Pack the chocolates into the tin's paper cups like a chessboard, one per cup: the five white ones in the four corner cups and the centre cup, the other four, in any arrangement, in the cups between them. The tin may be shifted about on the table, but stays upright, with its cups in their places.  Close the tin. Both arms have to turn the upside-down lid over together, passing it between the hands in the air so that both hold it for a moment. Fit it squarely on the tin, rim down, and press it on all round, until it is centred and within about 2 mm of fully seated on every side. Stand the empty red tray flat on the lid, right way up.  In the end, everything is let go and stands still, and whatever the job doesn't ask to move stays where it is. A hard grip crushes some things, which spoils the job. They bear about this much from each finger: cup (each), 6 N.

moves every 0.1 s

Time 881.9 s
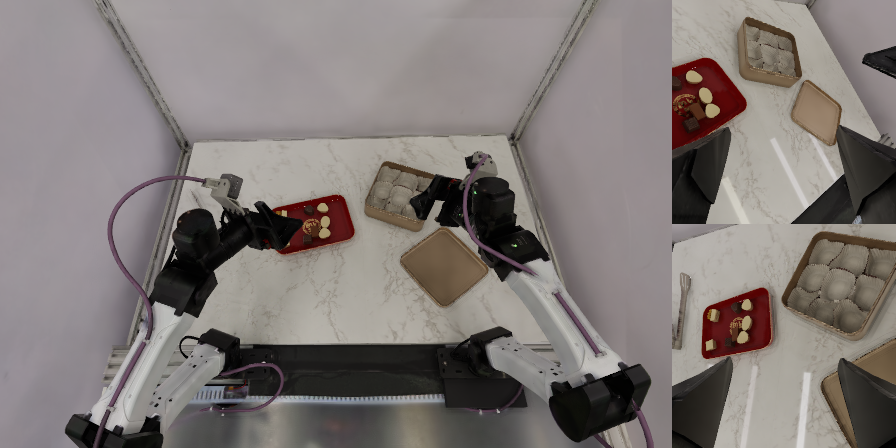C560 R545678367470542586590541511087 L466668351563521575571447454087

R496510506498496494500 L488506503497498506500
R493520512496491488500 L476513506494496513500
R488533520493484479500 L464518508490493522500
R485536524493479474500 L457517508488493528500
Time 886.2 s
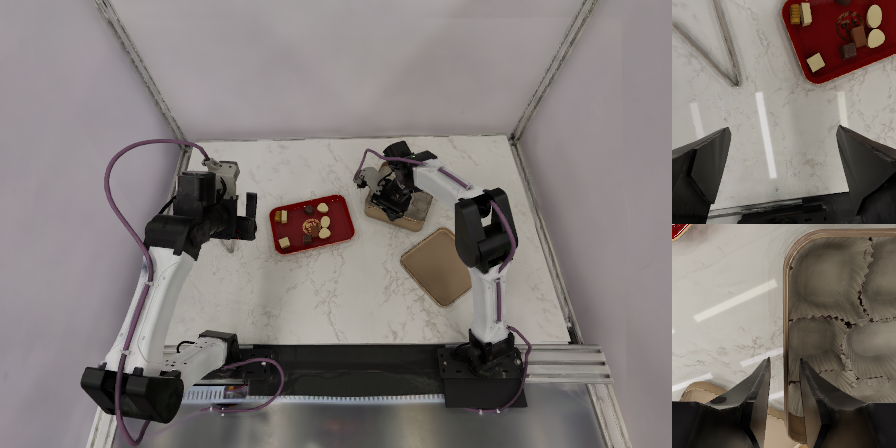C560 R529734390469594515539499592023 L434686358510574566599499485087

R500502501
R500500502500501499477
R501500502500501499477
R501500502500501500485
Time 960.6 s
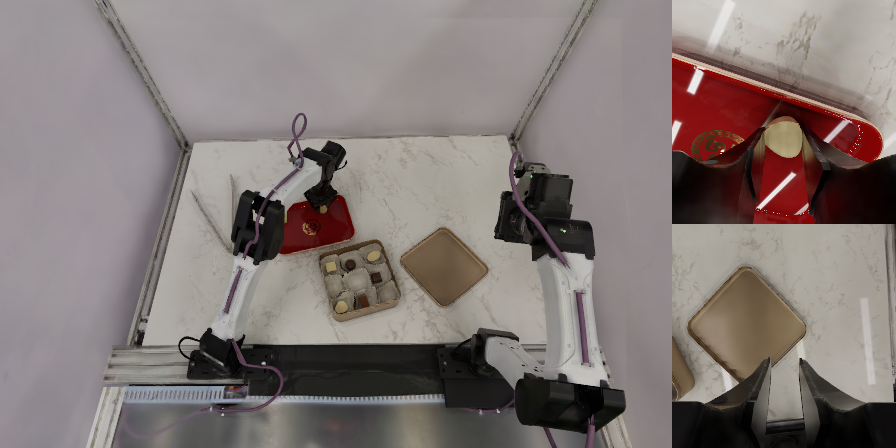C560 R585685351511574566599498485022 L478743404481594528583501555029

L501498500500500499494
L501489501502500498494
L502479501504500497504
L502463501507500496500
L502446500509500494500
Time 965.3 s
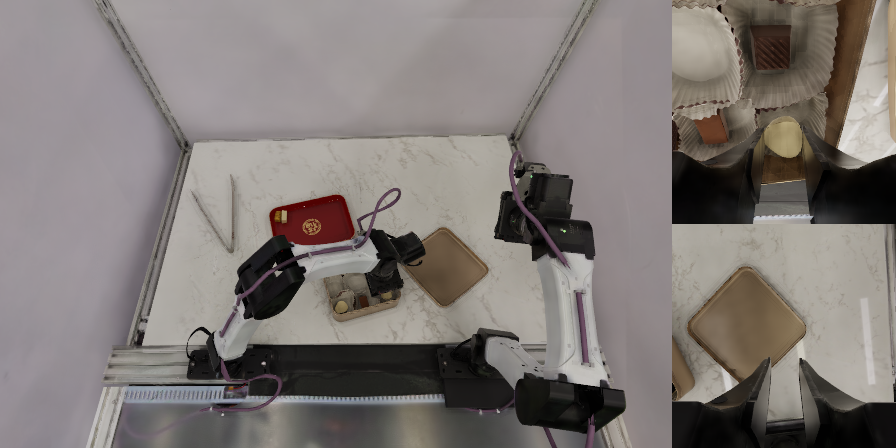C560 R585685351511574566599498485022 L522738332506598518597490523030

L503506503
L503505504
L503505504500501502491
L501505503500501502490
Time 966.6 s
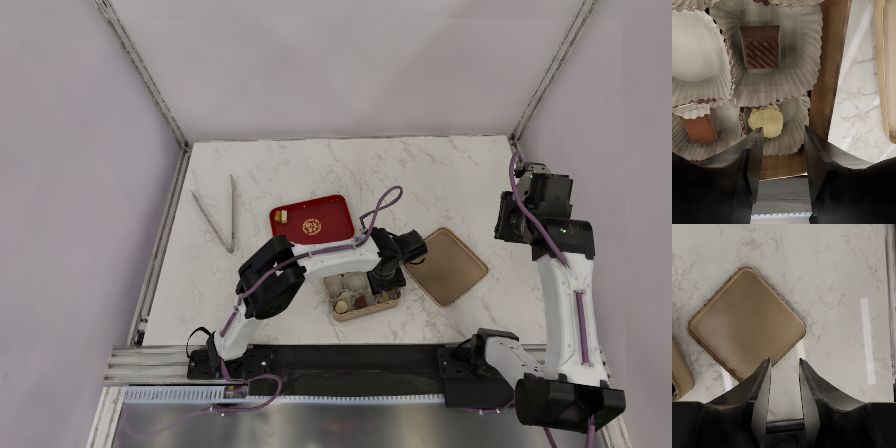C560 R585685351511574566599498485022 L523735332509598520597487522033

L491435505508498486500
L477451519508492490500
L461472532506487496500
L443493547505479502500
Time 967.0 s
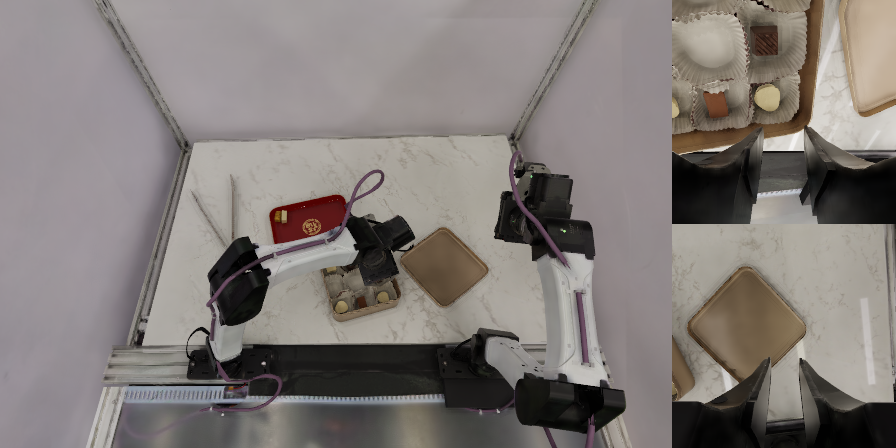C560 R585685351511574566599498485023 L519722335517595525594477524033

L435502556505475505500
L432500557506471507510
L433495557508467507510
L433491557509464508516
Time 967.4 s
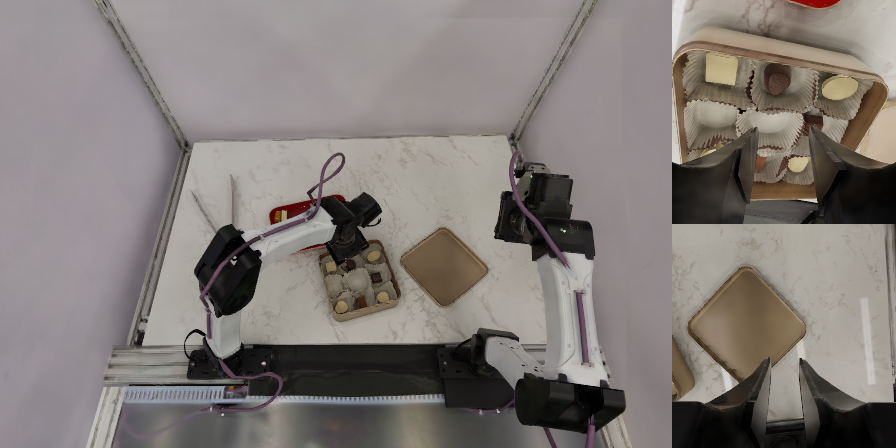C560 R585685351511574566599498485023 L498726355498596530585486550043

L430491556509461509510
L429492556509461510514
L431494557509461510508
L436497555508465510509
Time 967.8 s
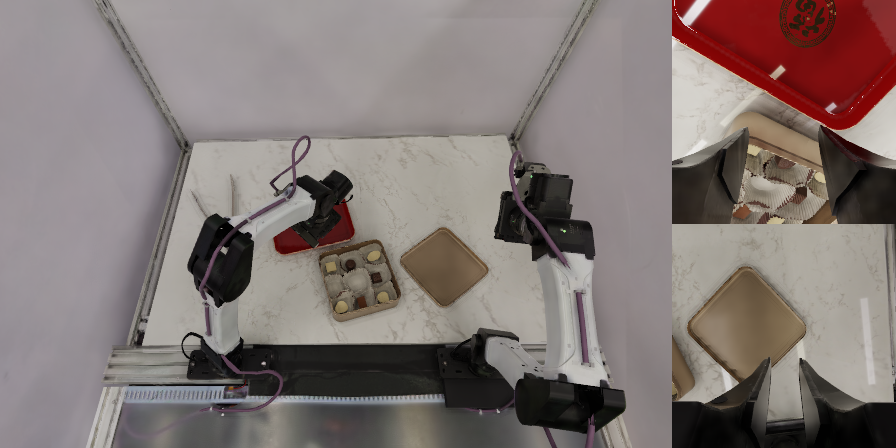C560 R585685351511574566599498485023 L477726372478593530564490577058

L439501551507469509500
L443502546506475508500
L446502543506479507500
L450502541506483506500
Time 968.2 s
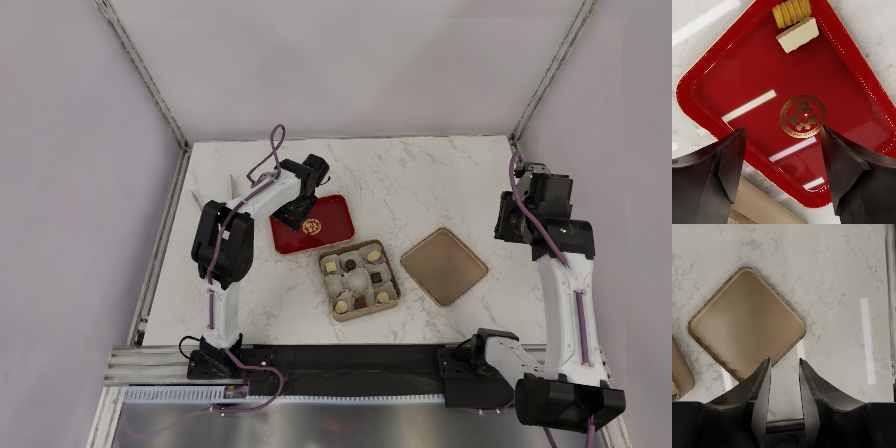C560 R585685351511574566599498485023 L461729386464590525544493589061

L453501540505485506500
L463499532505488504500
L472497526505491504500
L483494514504495503500
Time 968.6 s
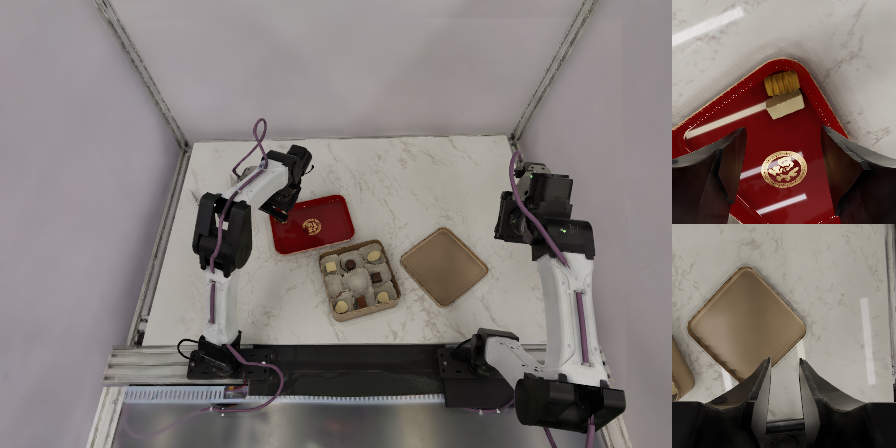C560 R585685351511574566599498485023 L451732395458588522535493594061

L491492509504497502500
L494492506504498502500
L495492505503498502500
L495492505503498502500
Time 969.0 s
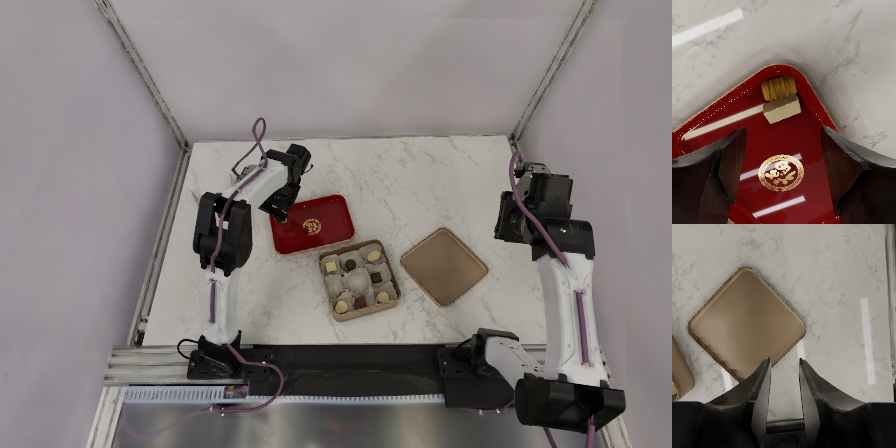C560 R585685351511574566599498485023 L450732396458588522534493594061

L495492505503498501500
L495493504503498501500
L496495503502498501500
L497496502
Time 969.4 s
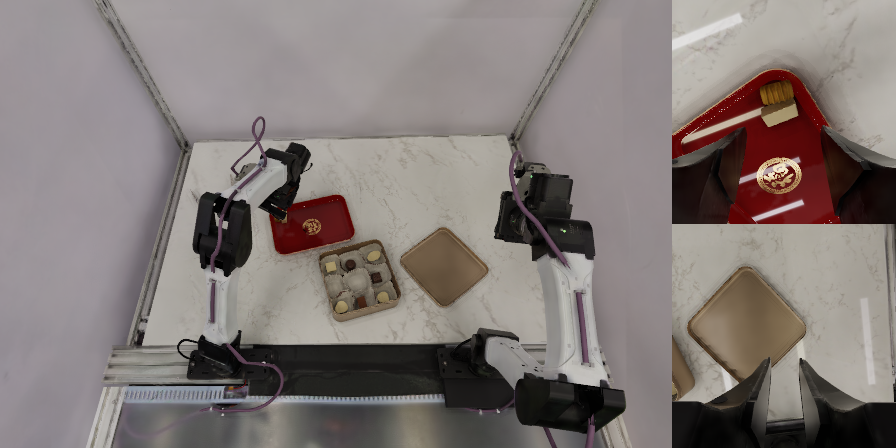C560 R585685351511574566599498485023 L449731397456587523534492594061

L498496502
L500497501
L500498501
L501498500
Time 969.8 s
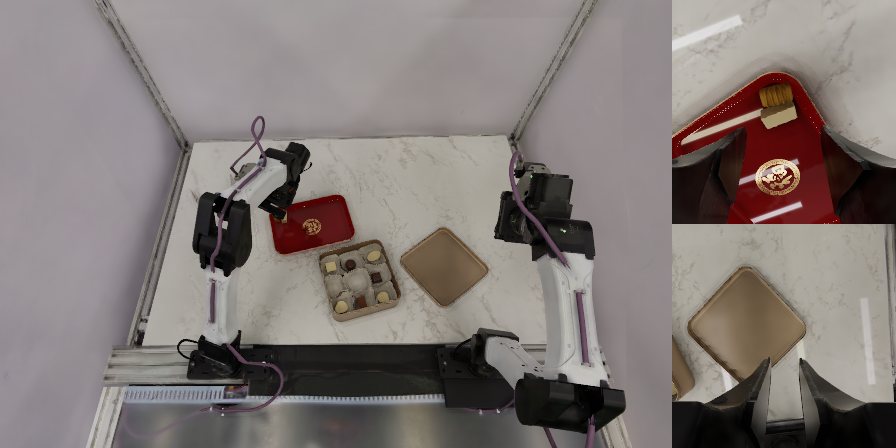C560 R585685351511574566599498485023 L449731397456587523533491594061

L501498500
L501498500
L501498500
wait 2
L501498500
L501498500
hold
L501499500500498499494
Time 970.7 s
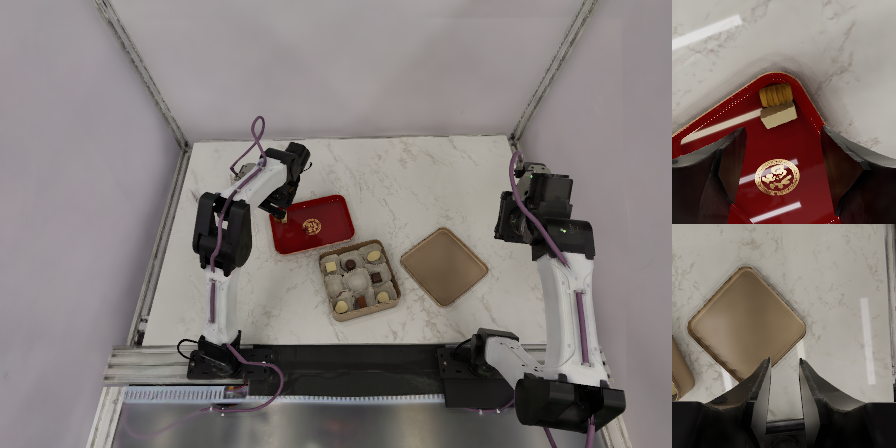C560 R585685351511574566599498485023 L449731397456587523533491594061

L501500500500495499494
L501503498499488499490
L500508496498482499494
L500518494495480499500
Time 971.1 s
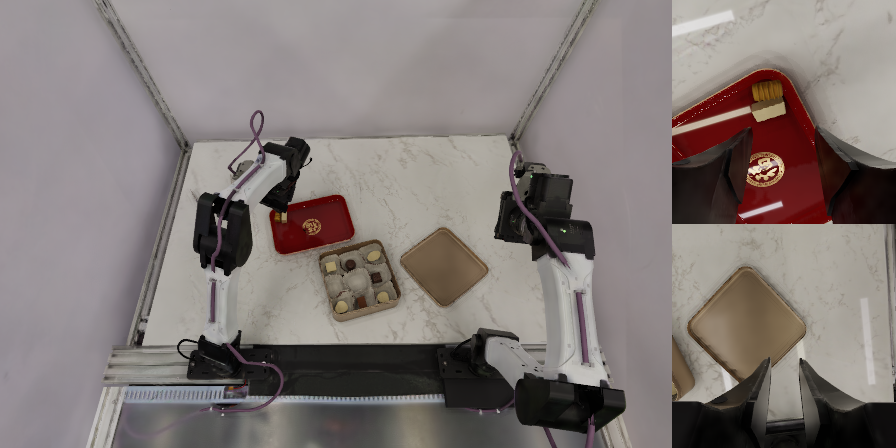C560 R585685351511574566599498485023 L449727399456587523525487596051

L499530490491480500500
L499539488488485502500
L499542488488490502500
L499538489489494501500
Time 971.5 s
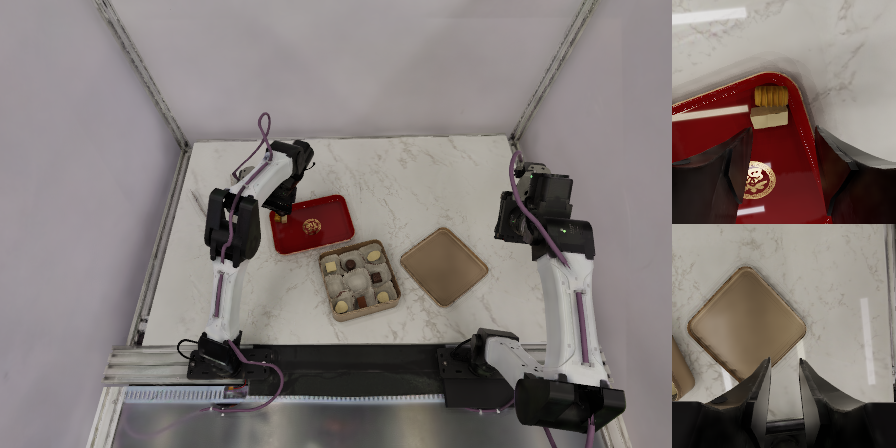C560 R585685351511574566599498485023 L449732399452587513510491599051

L500533490490497501500
L501524492492498500500
L501519493494499500500
L501516492494499500500
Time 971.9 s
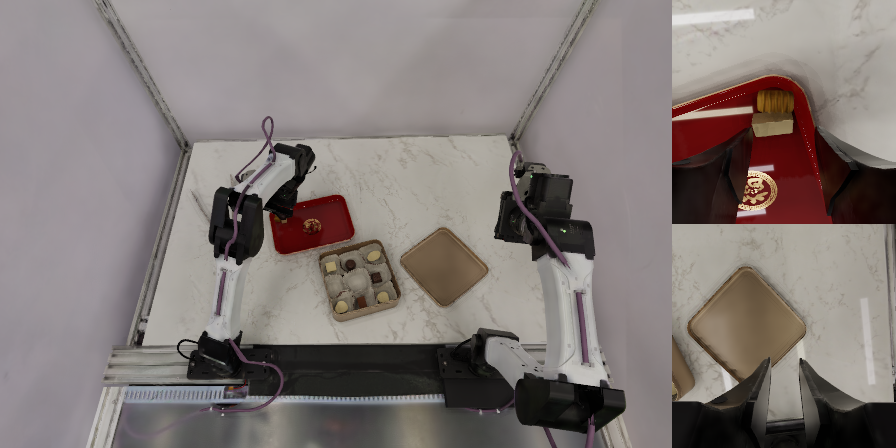C560 R585685351511574566599498485023 L449737398450586509508494600051

L500516491494500499500
L501516491494500499494
L501516492494500499494
L500515492494500500488
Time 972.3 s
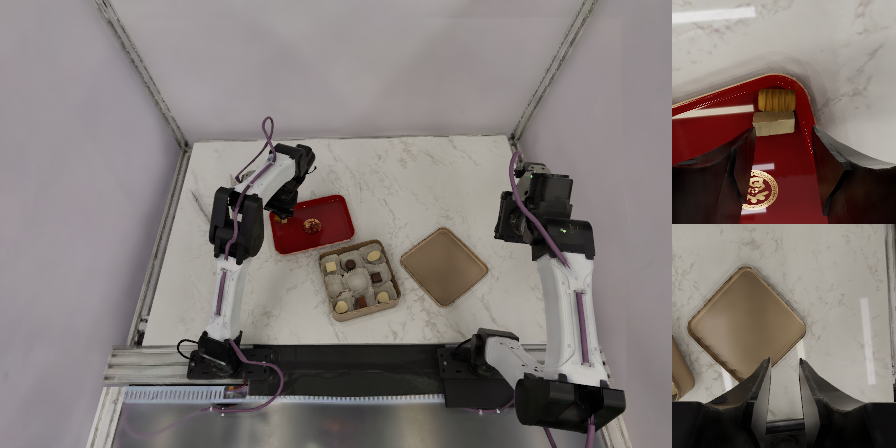C560 R585685351511574566599498485023 L449737398451587508507495600046

L499514493495500500488
L499508494497500500488
L499502497499500500488
L499501498500500500488
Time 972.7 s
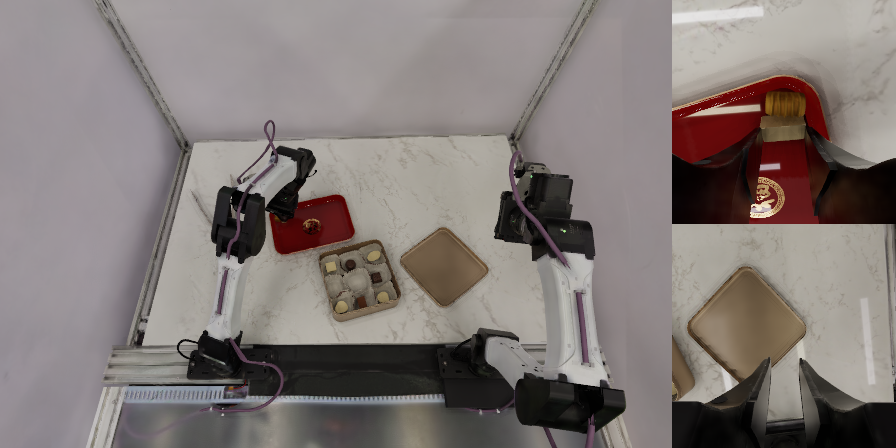C560 R585685351511574566599498485023 L449740397451587504507499600034

L499501498500500500488
L499501498500500500494
L499501498499500500494
L499495499501500500494
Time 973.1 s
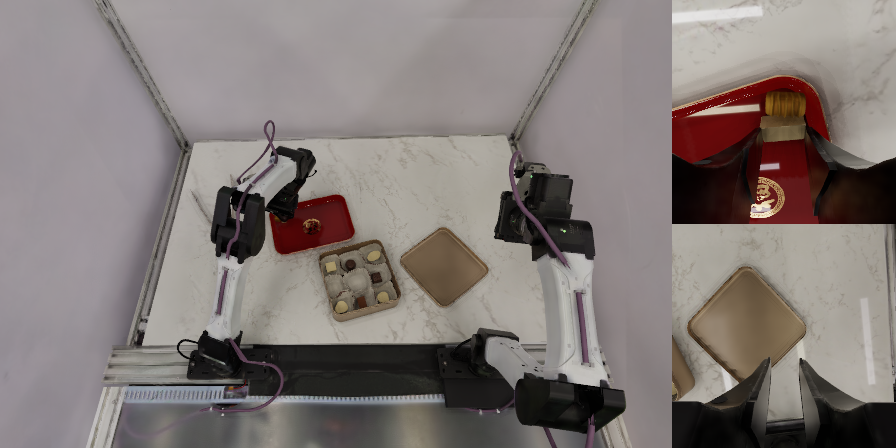C560 R585685351511574566599498485023 L449741397451587505507498600034

L500488499502500499504
L499476499505500498500
L499464499507500498500
L500456501509500497500
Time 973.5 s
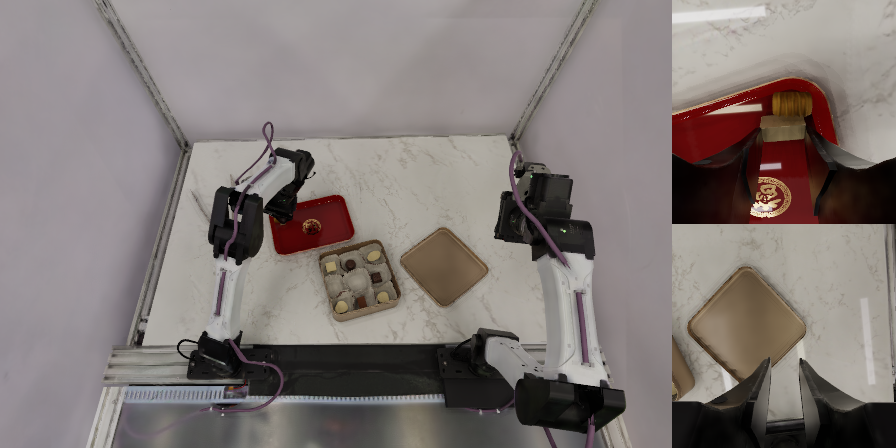C560 R585685351511574566599498485023 L448739395451587505507499600034

L502448506512500496500
L502454505511500497500
L501463503508500498500
L500475502505500499500
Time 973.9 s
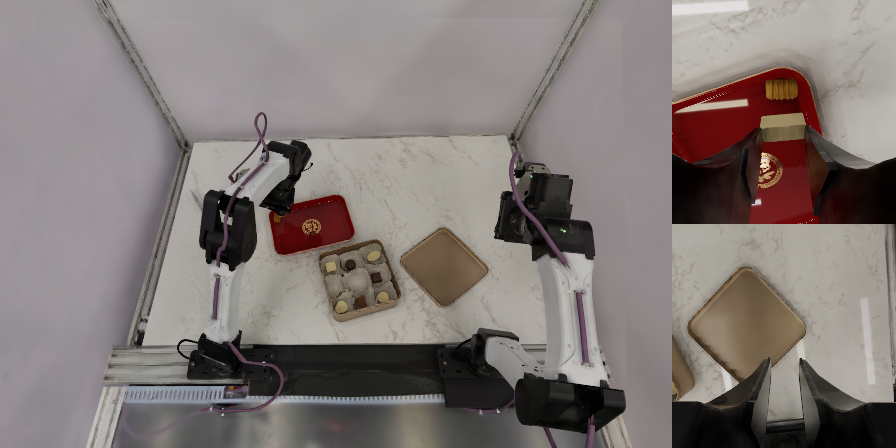C560 R585685351511574566599498485023 L449730395454588511507491599034

L500482502504500499500
L501484503504500499500
L501484503504500499500
L501483504504500499500
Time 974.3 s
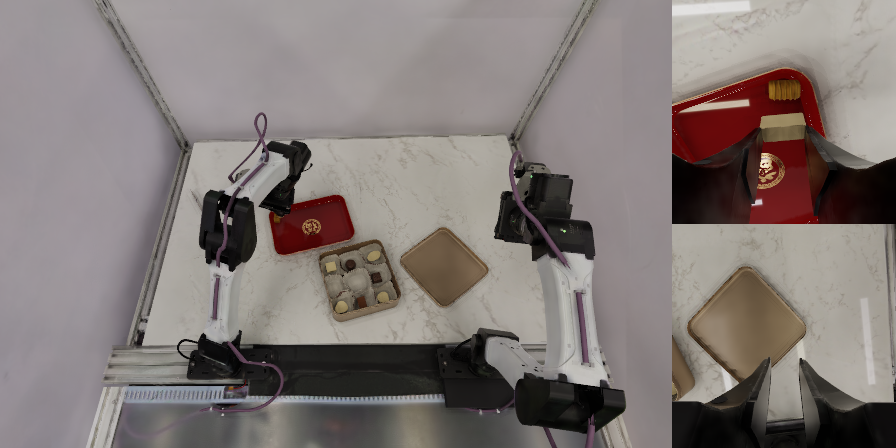C560 R585685351511574566599498485023 L449730395454588510507492599034

L501483504504500499500
L501483504504500499500
L501484505504500499500
L501488505504500499500
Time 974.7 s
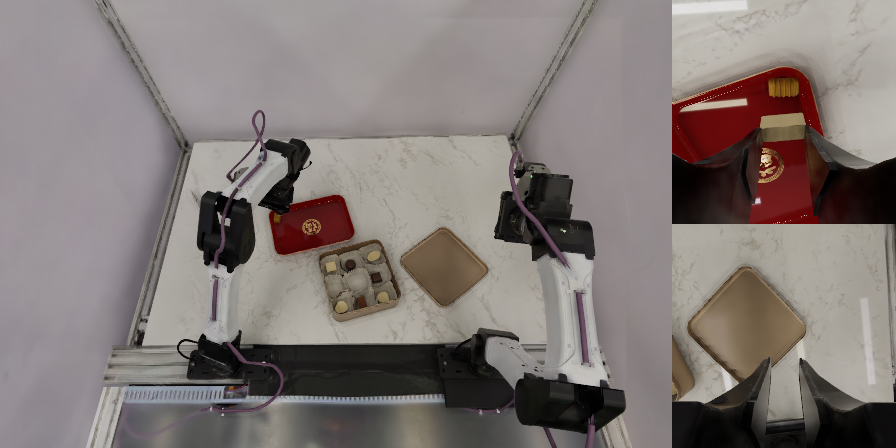C560 R585685351511574566599498485023 L449727395454588512507490599034

L501493505
L501498503
L501500503
L501501503
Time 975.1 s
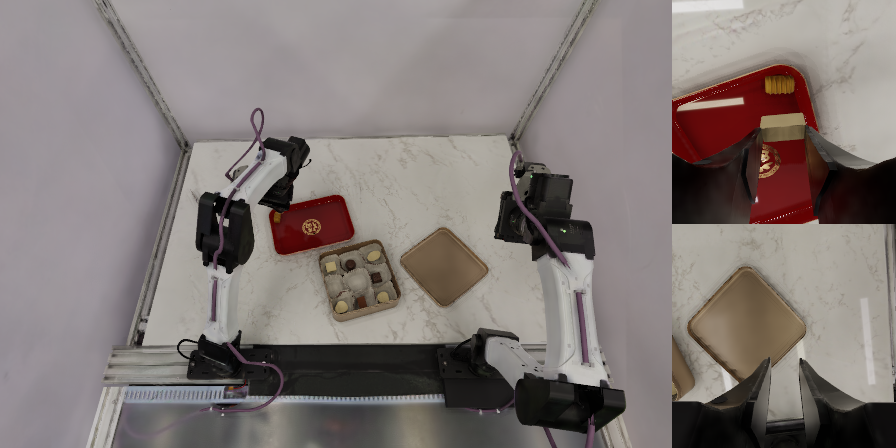C560 R585685351511574566599498485023 L449725395455588513507488599034

L501501503
L500502502
L500503501
L500503501
L500503501
L500503501
L500502501
L500503500
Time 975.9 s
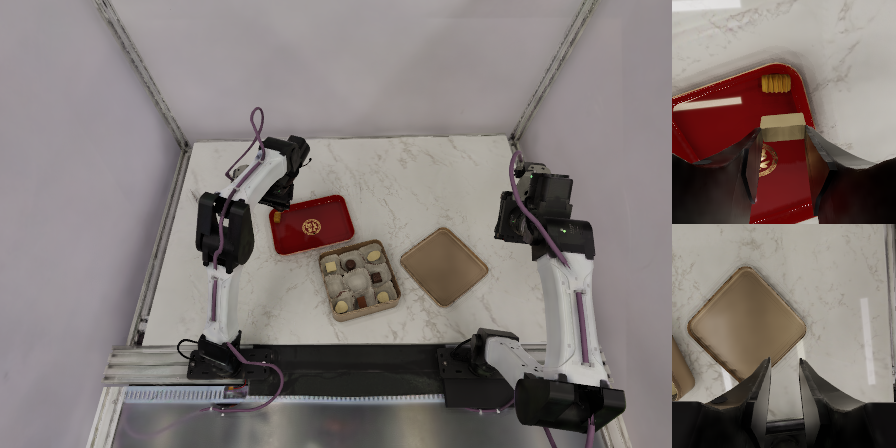C560 R585685351511574566599498485023 L449725396455588514507487599034

L499503500
L499502500
L506499494499503500500
L512495488500507499500
L529493474499515497500
L544491459498523495500
L558488451497533492500
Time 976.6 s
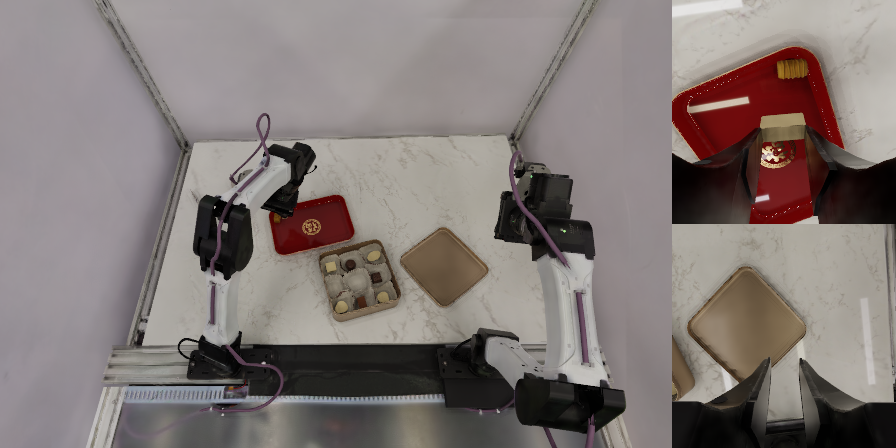C560 R585685351511574566599498485023 L455725389457589518517489598034

L564489450496538490500
L559494453495542490500
L555500456494544491500
L553502457493546491500
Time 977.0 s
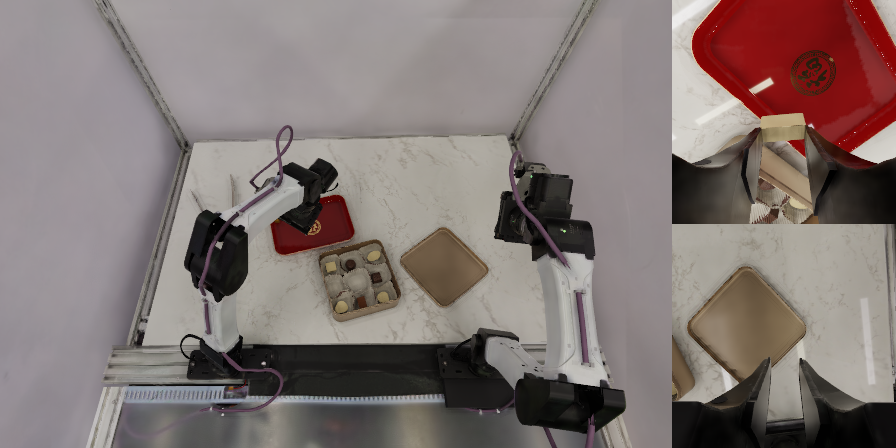C560 R585685351511574566599498485023 L471723374472592527551490585034

L553501457493547491500
L553500457494546491500
L553499456494544491500
L553498455495540491500
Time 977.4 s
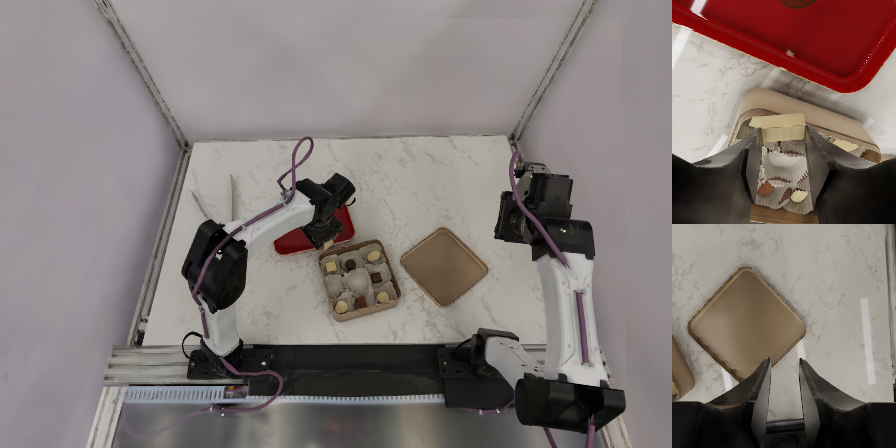C560 R585685351511574566599498485023 L485723362490595530580490559034

L553497454496536492500
L550497454497531493500
L547496455497527493500
L537496464498521494500
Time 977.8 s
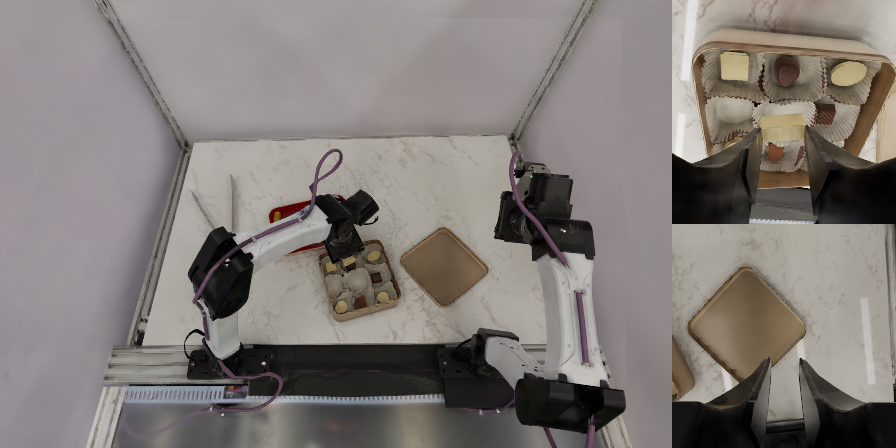C560 R585685351511574566599498485023 L499723350502596528593488534034

L528496473498516494500
L518496485499510495500
L512496491499507496500
L509496493499505496500
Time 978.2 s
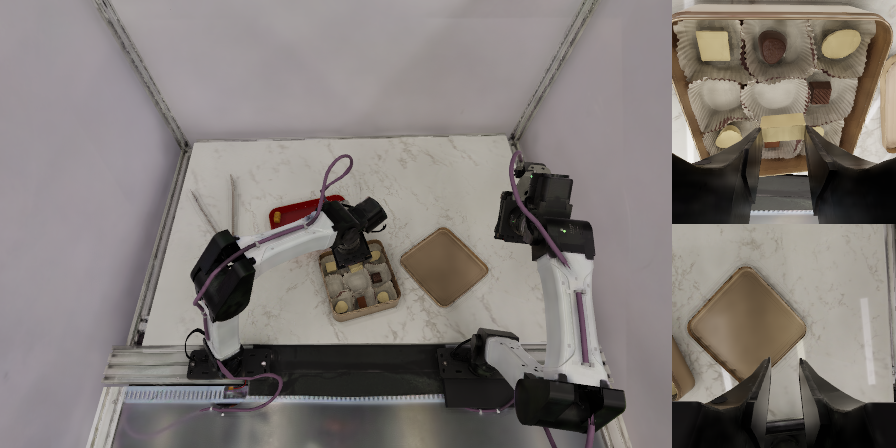C560 R585685351511574566599498485023 L502722346506596527595487527034

L508496493499505497500
L508496493499505497500
L508496494499505497500
L508496494499504497500
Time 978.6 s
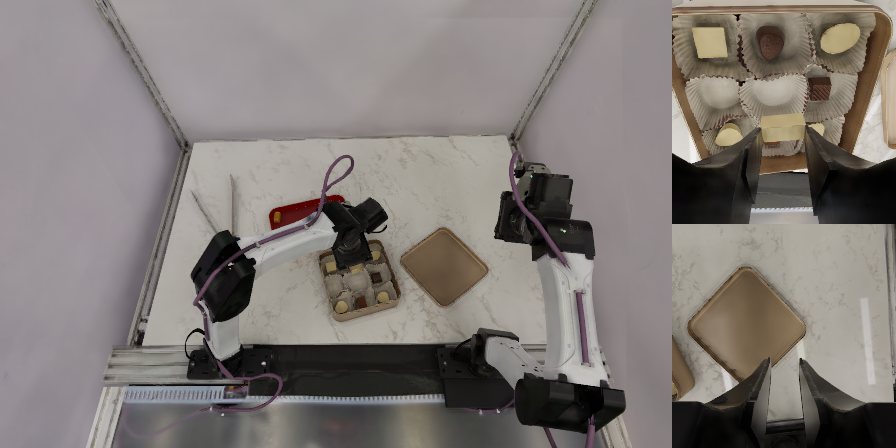C560 R585685351511574566599498485023 L503722345507596526596486526034

L506496497500503497500
L504496499
L502497501
L500498501
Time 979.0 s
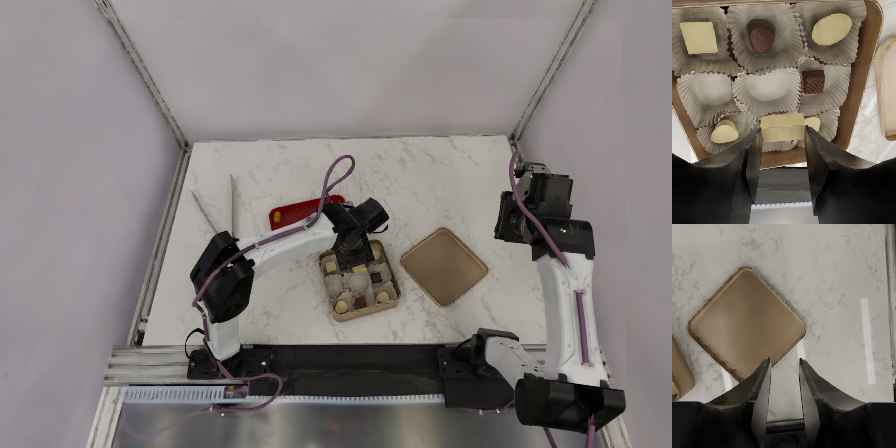C560 R585685351511574566599498485023 L505721344510596526596484523034

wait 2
L499502500
L498502500
L498501500
L499501500
L499501500
L498501500
L498501500
L498506500499500502500
L498510500498500503500
L498522500496499506500
L498535500494499508500
L498546500492499511500
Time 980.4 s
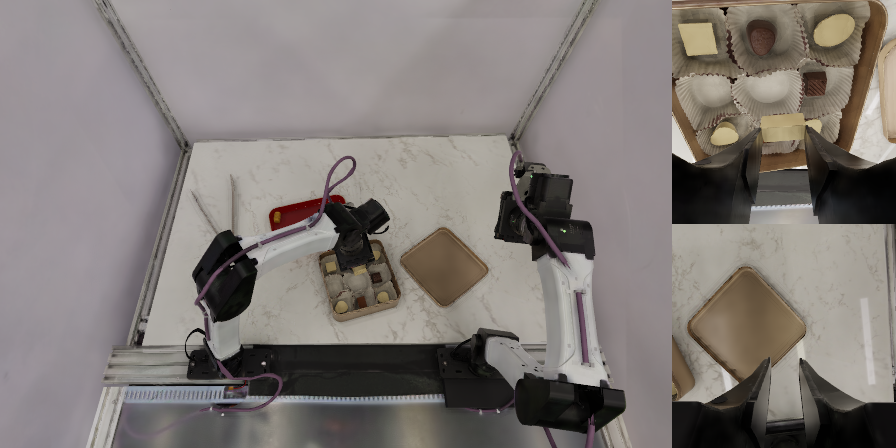C560 R585685351511574566599498485023 L504725344507597524596487523034

L498551501492499512500
L499543502493499510500
L502532503495499507500
L504517505498499503500
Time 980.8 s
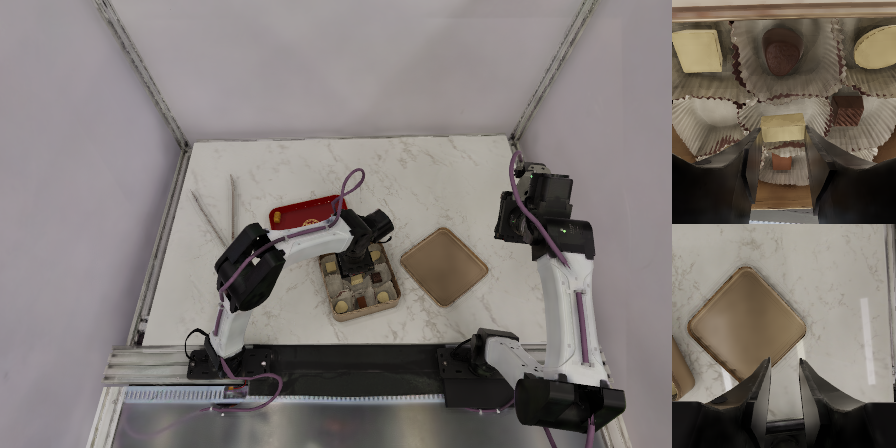C560 R585685351511574566599498485023 L503737343497599517597499524034

L505509505
L504505504500499501514
L503505504500499501505
L503505504
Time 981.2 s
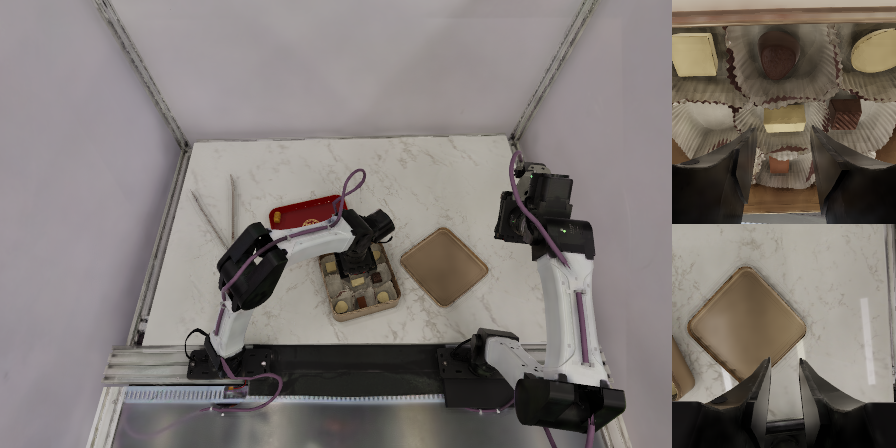C560 R585685351511574566599498485023 L503737344497599517597499524042

L502505504499499501495
L501505503
L500505501
L499503499
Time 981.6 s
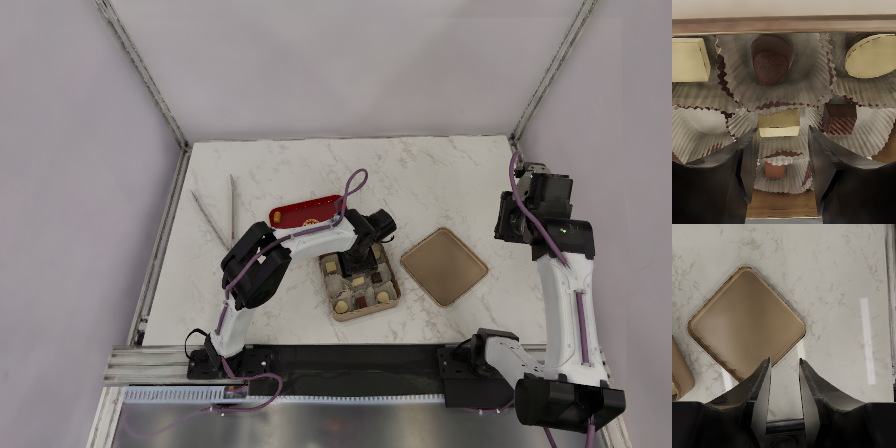C560 R585685351511574566599498485023 L504739344497599517597499524040

L499492500501500499500
L500480500503500496500
L500463500506500492500
L499446499509500488500
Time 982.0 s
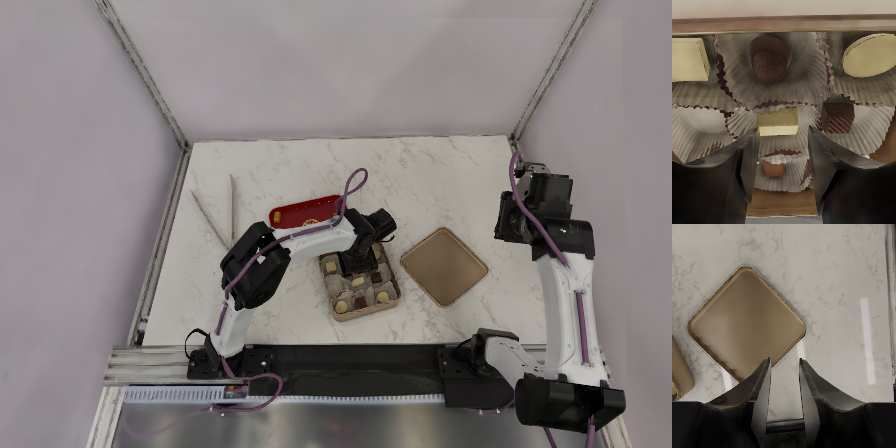C560 R585685351511574566599498485023 L505738345498599517597498524040

L493440503510501487500
L485446505510501489500
L466473520507503495500
L448497534505506501500
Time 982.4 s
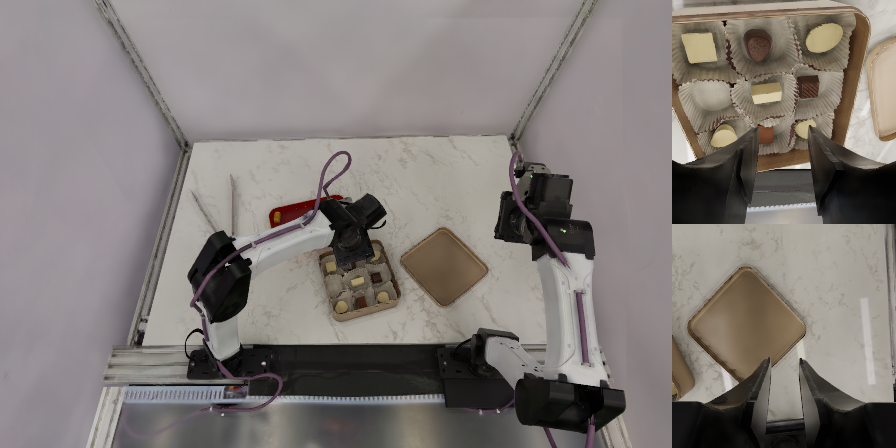C560 R585685351511574566599498485023 L504720347512595527596482522040

L435511549505509505500
L432512556507513506500
L436507557509519506500
L439505558511522506500
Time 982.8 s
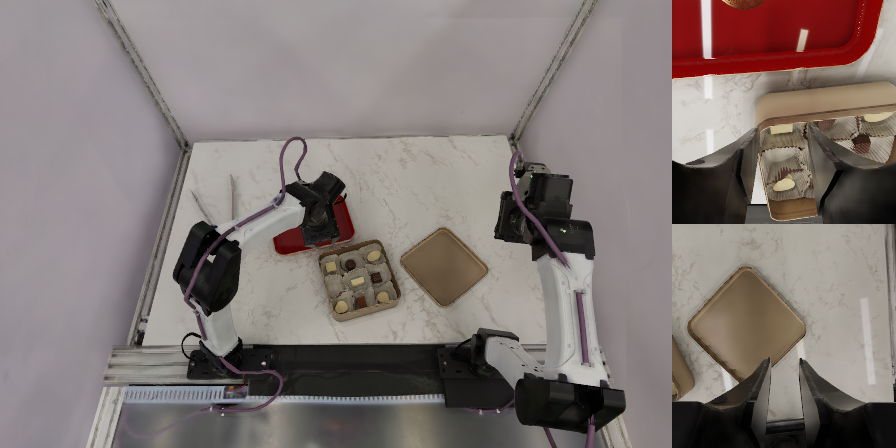C560 R585685351511574566599498485023 L480725366505595531598489518040

L441505556511523506500
L442509555510523507500
L446514551508521506500
L450518548506519506500
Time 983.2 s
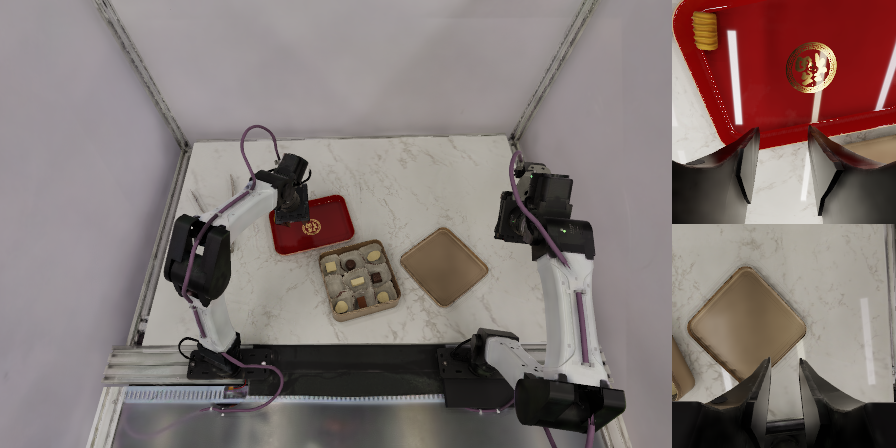C560 R585685351511574566599498485023 L461727383503593537600495504040

L456516546506517504500
L461511547507515503500
L473503542508513501500
L482499534508510500500
